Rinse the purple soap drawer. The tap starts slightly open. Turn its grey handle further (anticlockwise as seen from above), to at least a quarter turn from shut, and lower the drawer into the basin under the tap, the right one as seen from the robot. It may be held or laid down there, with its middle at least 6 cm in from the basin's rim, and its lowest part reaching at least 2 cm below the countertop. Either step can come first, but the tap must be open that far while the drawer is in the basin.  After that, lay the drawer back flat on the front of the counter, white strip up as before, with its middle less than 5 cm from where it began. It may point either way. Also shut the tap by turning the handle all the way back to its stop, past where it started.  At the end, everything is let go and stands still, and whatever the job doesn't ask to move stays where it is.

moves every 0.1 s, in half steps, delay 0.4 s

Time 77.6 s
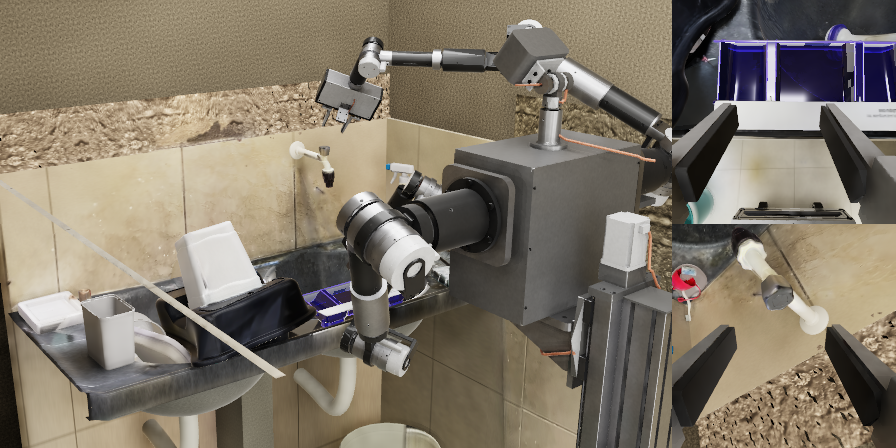C518 R497606798468575558406465493045e607553729 L513669711463580548579499561042e510678626

hold
hold
hold
hold
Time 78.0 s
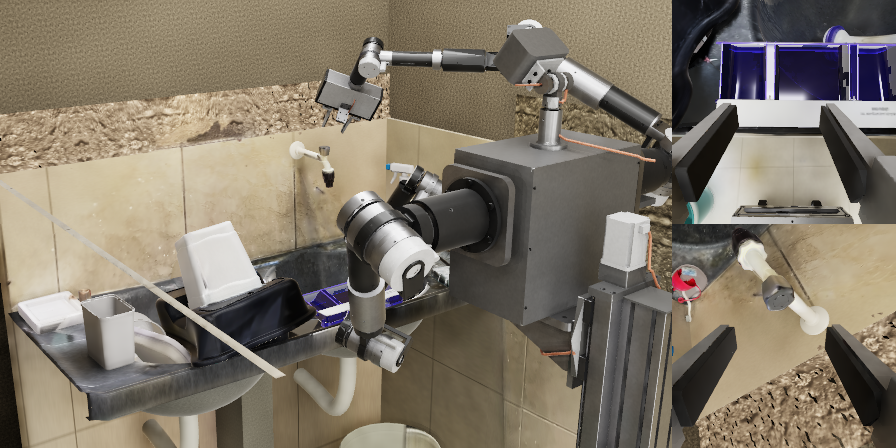C518 R497606798468575558406465493045e607553729 L513668711463579549579499561042e509677627

hold
hold
hold
hold
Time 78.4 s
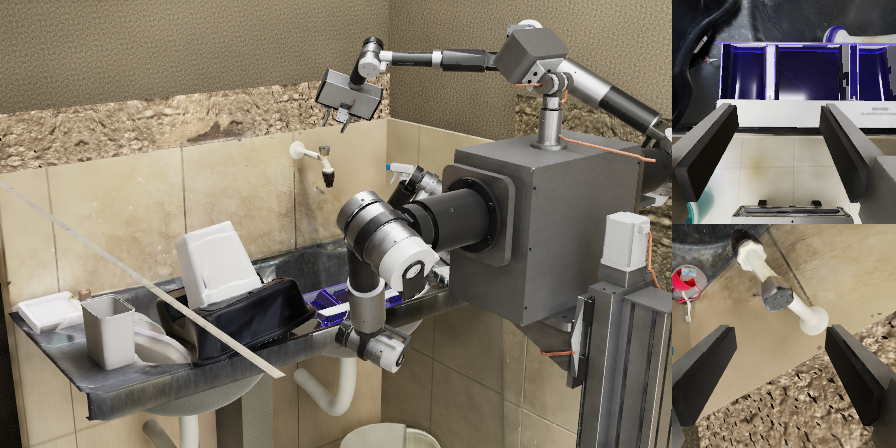C518 R497606798468575558406465492045e607553729 L513668711463579549579499561042e509677627

hold
hold
hold
hold
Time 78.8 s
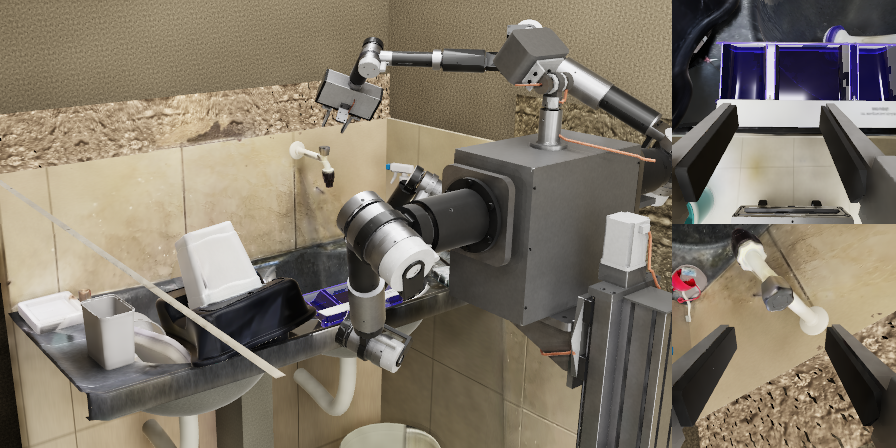C518 R497606798468575558406465493045e607553729 L513668711463579549579499561042e509677627

hold
hold
hold
hold
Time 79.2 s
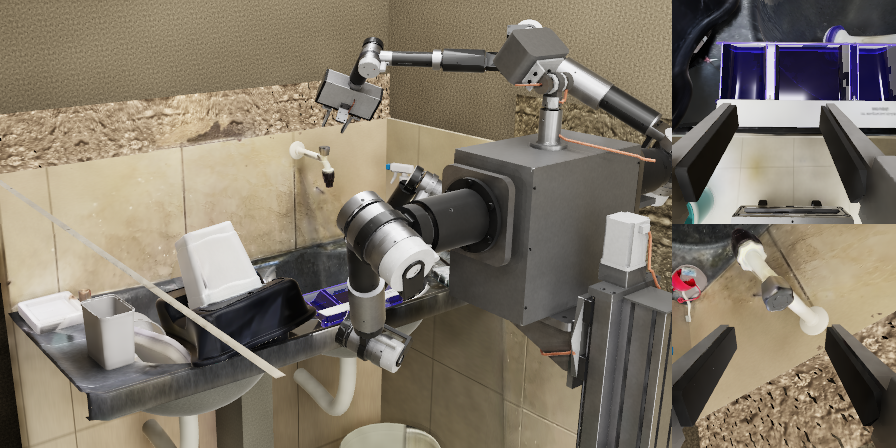C518 R497606798468575558406465493045e607553729 L513668711463579549579499561042e509677627

done
